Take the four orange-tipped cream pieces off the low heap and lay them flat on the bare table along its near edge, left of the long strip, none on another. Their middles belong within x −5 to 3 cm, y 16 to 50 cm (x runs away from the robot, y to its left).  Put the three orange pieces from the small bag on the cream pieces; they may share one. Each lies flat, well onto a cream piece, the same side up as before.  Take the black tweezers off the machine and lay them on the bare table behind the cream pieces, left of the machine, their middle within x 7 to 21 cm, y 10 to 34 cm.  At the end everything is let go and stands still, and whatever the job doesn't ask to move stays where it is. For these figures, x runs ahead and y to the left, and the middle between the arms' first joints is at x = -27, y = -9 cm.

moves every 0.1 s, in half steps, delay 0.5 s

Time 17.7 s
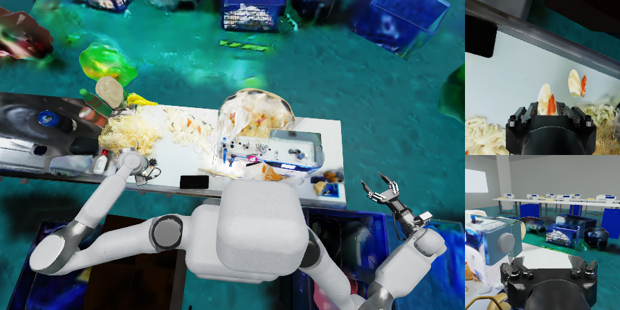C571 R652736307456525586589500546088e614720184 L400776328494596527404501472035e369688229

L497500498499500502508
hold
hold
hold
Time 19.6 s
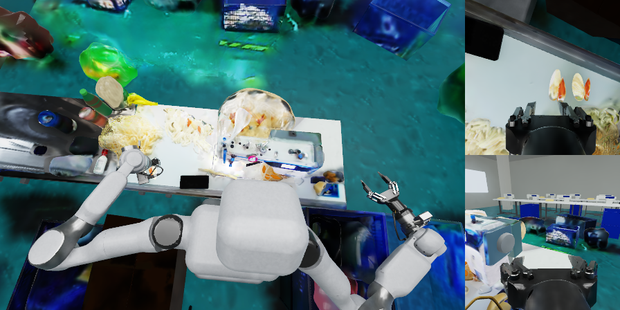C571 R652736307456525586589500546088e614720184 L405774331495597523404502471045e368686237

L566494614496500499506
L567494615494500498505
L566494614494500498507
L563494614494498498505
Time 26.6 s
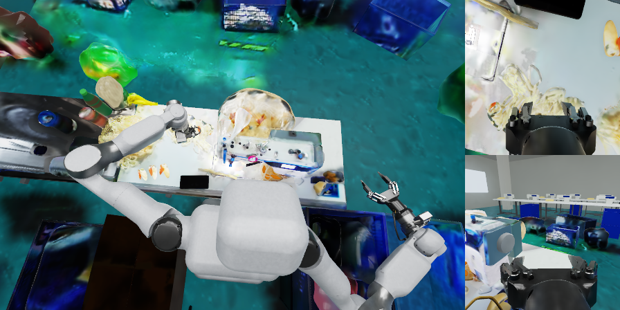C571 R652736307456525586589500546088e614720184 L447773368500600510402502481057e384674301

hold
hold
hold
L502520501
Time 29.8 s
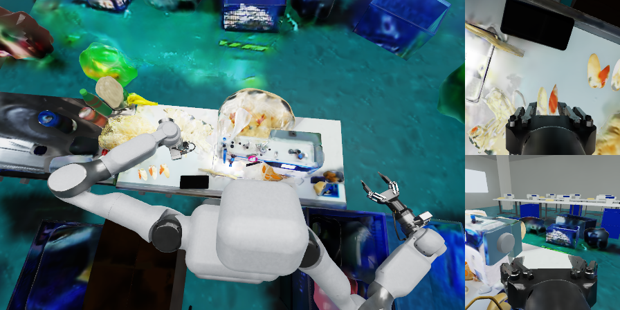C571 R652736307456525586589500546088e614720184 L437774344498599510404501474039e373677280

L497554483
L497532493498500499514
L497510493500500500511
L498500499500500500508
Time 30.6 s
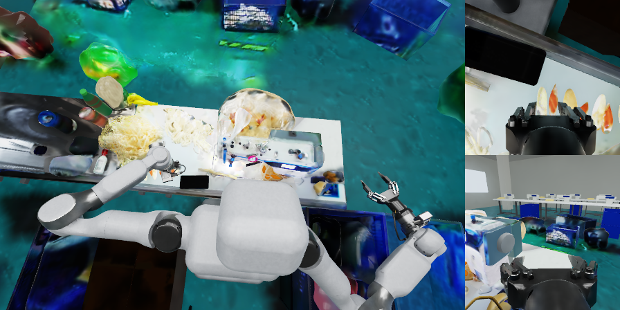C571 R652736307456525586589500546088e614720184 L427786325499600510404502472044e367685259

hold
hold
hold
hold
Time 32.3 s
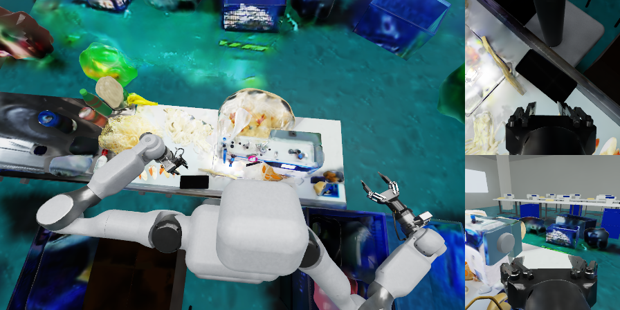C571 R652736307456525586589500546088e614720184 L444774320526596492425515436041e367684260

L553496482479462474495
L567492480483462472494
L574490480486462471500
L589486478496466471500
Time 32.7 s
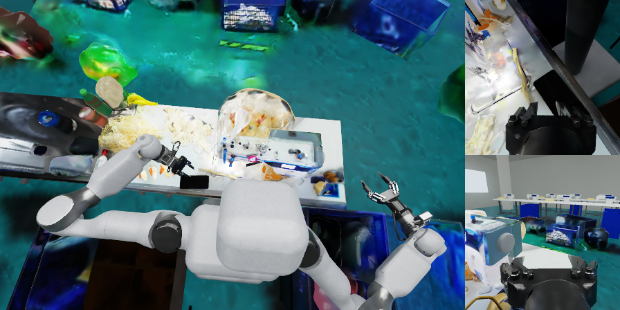C571 R652736307456525586589500546088e614720184 L453772318545589487445516418036e367685258

L599486482505466472500
L599484478512474475500
L591484479518482481500
L582484483518486483500
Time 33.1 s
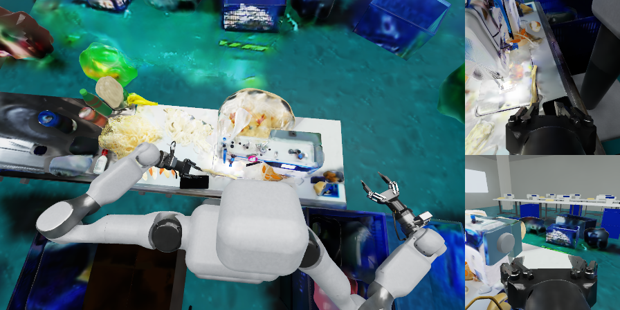C571 R652736307456525586589500546088e614720184 L467769316567574493478512403029e367687252

L576488481517490485500
L566492481515490488500
L560492482512492489500
L556492485511492491500
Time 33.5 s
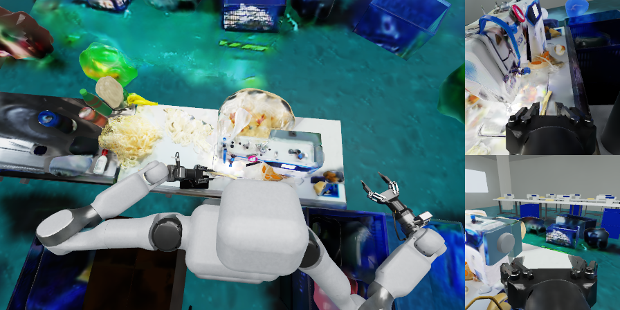C571 R652736307456525586589500546088e614720184 L484767315579560513501519402028e367688246

L552496487510492492500
L548498493512492496500
L547498502516490498500
L547494517518486502500
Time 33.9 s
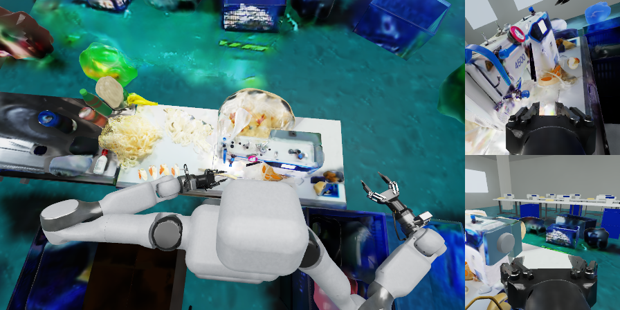C571 R652736307456525586589500546088e614720184 L498764314582548531515534407028e367686254

L547494524518484505500
L541490525518486505500
L536492522516488506500e582534603
L521496512508494503500e557510570
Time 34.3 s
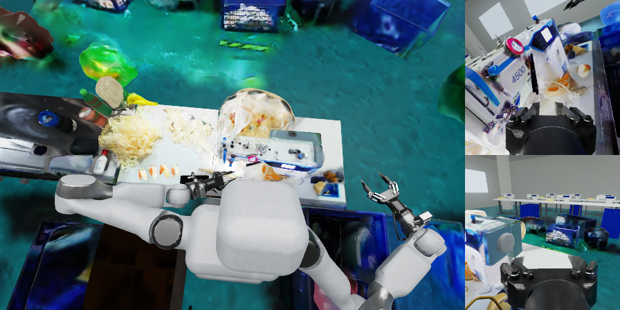C571 R652736307456525586589500546088e614720184 L509762315581539544526544414028e372686280

L512500496
hold
hold
hold
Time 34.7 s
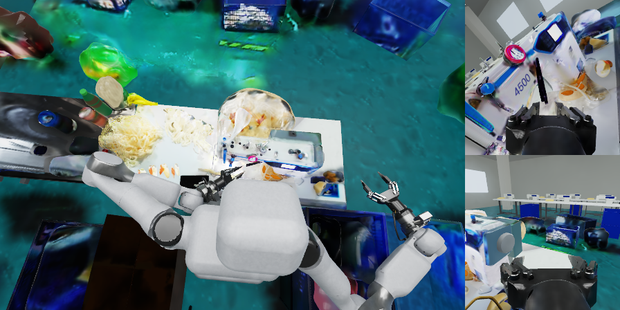C571 R652736307456525586589500546088e614720184 L517760322573535559534557425028e384694301

L511504509
L518506519
L523504523e541490542
L523506520e548486547
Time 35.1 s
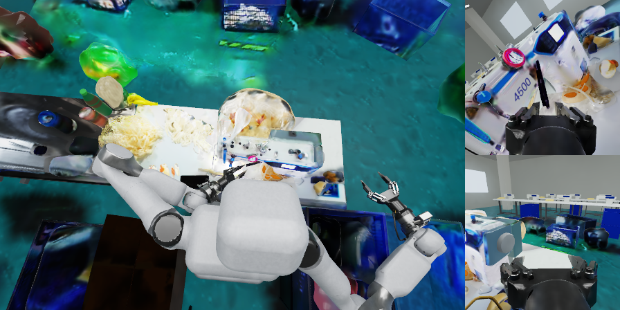C571 R652736307456525586589500546088e614720184 L519760322572534561534559427028e391695309

L515502510502502501479
L505500503502500501479
L500500500500500500487
L501500498500500500491
L501500498500500500491
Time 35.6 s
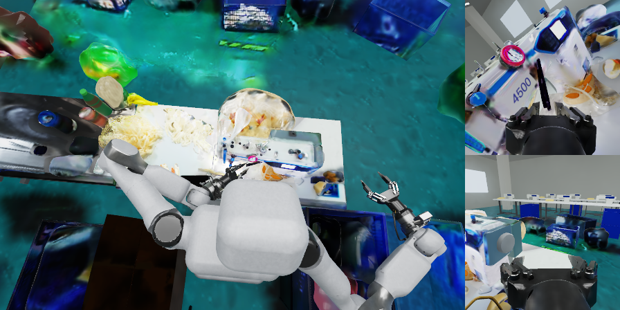C571 R652736307456525586589500546088e614720184 L522761326572534561535558426028e395695314

L501500498500500500491
hold
hold
hold
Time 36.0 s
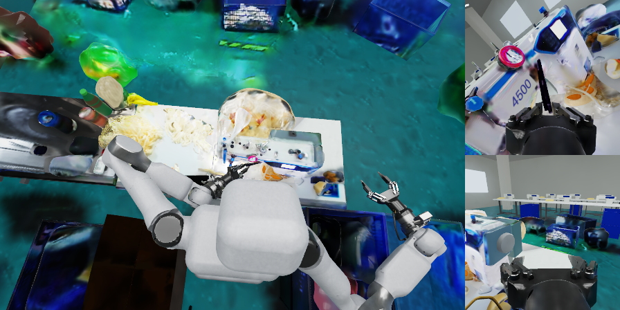C571 R652736307456525586589500546088e614720184 L523761327572534561534559427017e398693316

hold
L496500478
L493498457
L477498444491508496492
L465500445483514493493e456436465
L443500467480512494493e436410438
L442502471479514495494
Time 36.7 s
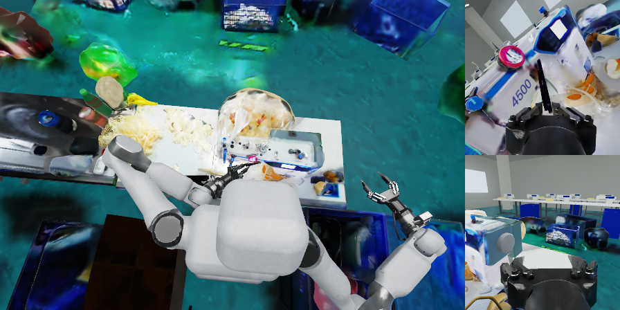C571 R652736307456525586589500546088e614720184 L523761326571534561534559427016e397693316

L439504490480510501490
L441502499482508502490
L446500509485506504490e449446393
L448504516487504508490e463458408
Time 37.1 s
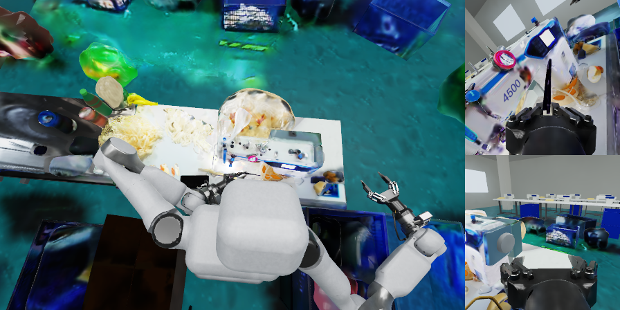C571 R652736307456525586589500546088e614720184 L519761315577536552530551419014e392688310

L454500518490504508490
L456500516488504507490
L438506514482506509490
L421510514477510516490
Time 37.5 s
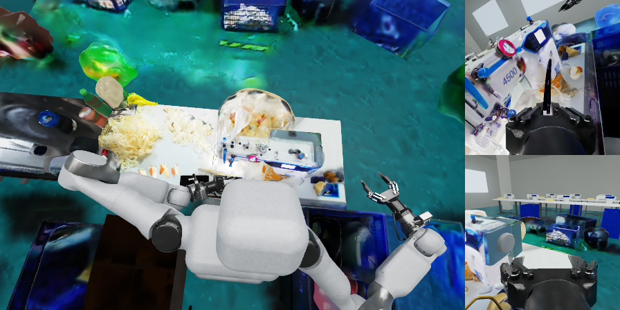C571 R652736307456525586589500546088e614720184 L508763310582544537521537409014e379672292

L400514524477512520490
L388516531477516523490e550412497
L375520546483516529490
L373518559490516532490
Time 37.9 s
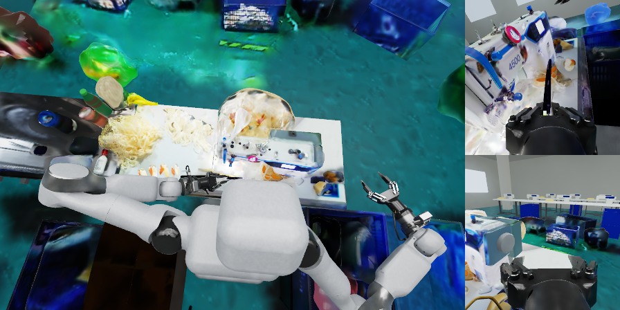C571 R652736307456525586589500546088e614720184 L499764310581552527515526405014e377660280

L375516568498516535490
L381514577505516535490e524478511
L383514578508518534490e515490513
L384512579509518533490
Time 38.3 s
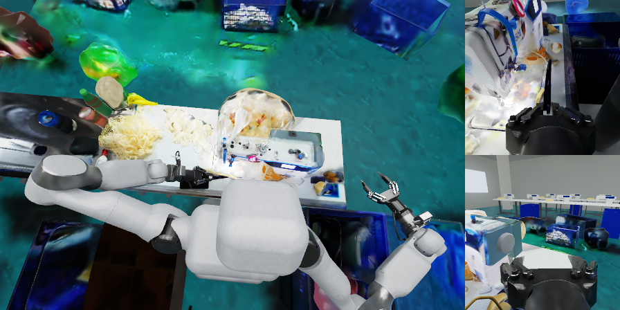C571 R652736307456525586589500546088e614720184 L479767312574567505501507400014e386641280

L383514578508518534490
L384514576508518534490
L401522568508514532490e514510533
L417528560507512529490e508518534
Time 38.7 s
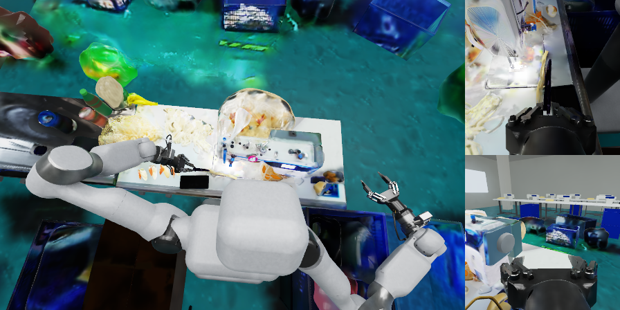C571 R652736307456525586589500546088e614720184 L454770324555584495486503401014e394633284

L448538542505508521490
L469542532506504516490
L486546522504502512490
L492546519504500512490
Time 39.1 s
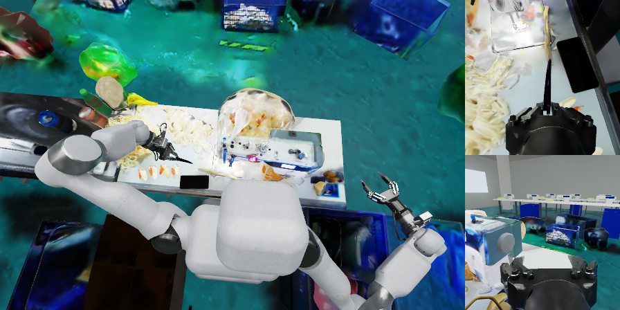C571 R652736307456525586589500546088e614720184 L430774339531595494472503404014e399632290

L496528509503500507514
L502508501500500500514
L501500503500500500511
hold
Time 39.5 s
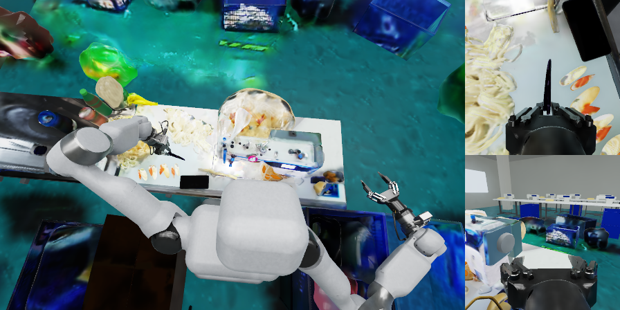C571 R652736307456525586589500546088e614720184 L420782347516599497467502406014e402635297

hold
hold
hold
hold
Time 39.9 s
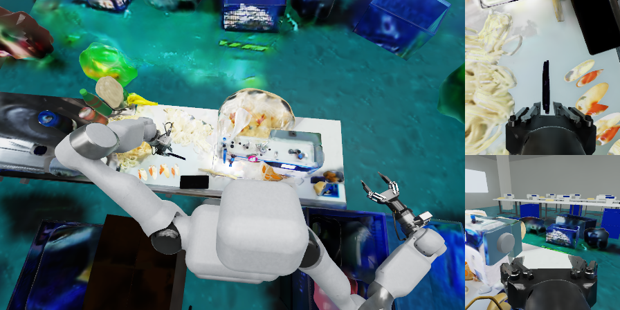C571 R652736307456525586589500546088e614720184 L419786348512599498467502406025e404637301

hold
hold
hold
L508470496499500497500
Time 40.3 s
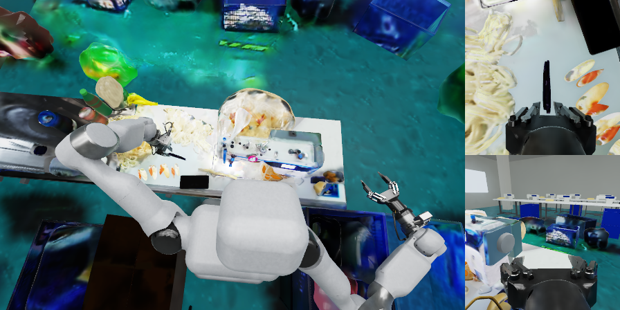C571 R652736307456525586589500546088e614720184 L420786348512599498467502406026e404638301

L514442490499498494500
L549444466498492482500
L581460436496486471500
L600480415492484466500e439512433
L606490414491484463500e433528438
L610496412491484460500
L608496414492484461500
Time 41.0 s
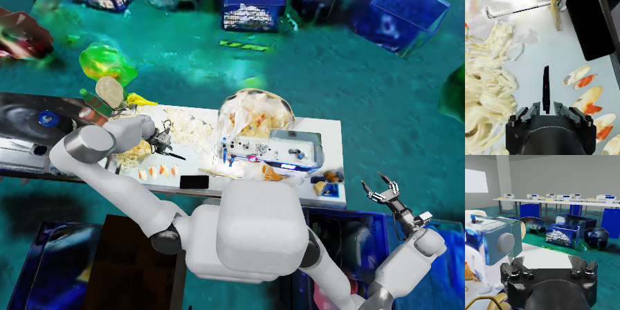C571 R652736307456525586589500546088e614720184 L423779347516599498468503405026e402634296

L612494416493484464500
L614494420493482467500e452550460
L619494433495480475500e456554473
L629494444496476481500
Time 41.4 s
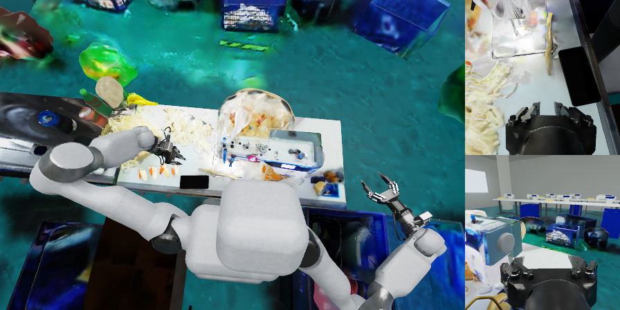C571 R652736307456525586589500546088e614720184 L440775334537593496479504402026e393635285

L634490458498476489500
L633492464496476495500
L624490473498482496500
L614492473498486496500e528554598
